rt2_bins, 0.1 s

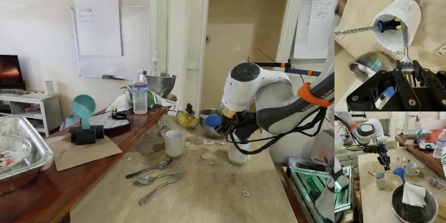R 366 -155 137, 4 -63 -77, 68 59 -44, 28. Camera 407 605 458, 26 -91 -32, -96 -28 3

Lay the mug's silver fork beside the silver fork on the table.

0 127 128 130 128 128 128 255
